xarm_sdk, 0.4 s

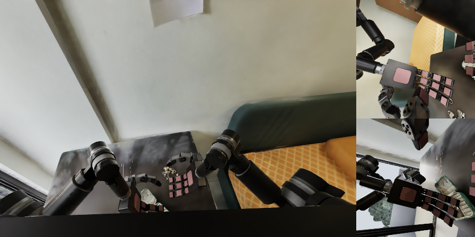R 423 35 219, 78 52 -35, -59 41 -70, 117, tips -37 84 168, 71 208 224, 68 235 199, 63 256 169. L 337 67 194, 73 -38 -57, 69 46 56, 117, tips -34 -91 164, 59 -219 212, 51 -241 183, 49 -259 151. Base. Camera 104 1 924, 69 -3 -73, -3 -100 1
right.set_servo_cartesian([423.5, 34.9, 219.1, -116.6, 38.3, -73.6])
right.set_gripper_position(850)
right.move_thumb(-36.7, 84.1, 168.0)
right.move_index(71.3, 207.7, 224.4)
right.move_middle(68.2, 235.3, 199.4)
right.move_ring(62.7, 256.5, 169.3)
left.set_servo_cartesian([336.7, 66.8, 193.5, 135.5, 36.4, 93.6])
left.set_gripper_position(817)
left.move_thumb(-34.1, -91.2, 163.9)
left.move_index(58.7, -219.3, 212.2)
left.move_middle(50.6, -240.8, 183.3)
left.move_ring(49.1, -259.1, 151.2)
base.move(0.0, 0.0, 0.0)

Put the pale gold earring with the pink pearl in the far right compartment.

right.set_servo_cartesian([444.9, 24.2, 215.4, -116.4, 38.8, -73.3])
right.move_thumb(-37.3, 84.0, 167.7)
right.move_index(72.1, 207.6, 224.2)
right.move_middle(68.8, 234.7, 198.9)
right.move_ring(63.0, 256.5, 169.3)
left.set_servo_cartesian([357.8, 60.1, 190.5, 135.2, 36.4, 93.3])
left.set_gripper_position(819)
left.move_thumb(-34.2, -91.1, 164.1)
left.move_index(59.2, -219.4, 212.2)
left.move_middle(51.2, -241.0, 183.4)
left.move_ring(49.5, -259.1, 151.1)
base.move(-0.3, 0.1, 0.0)
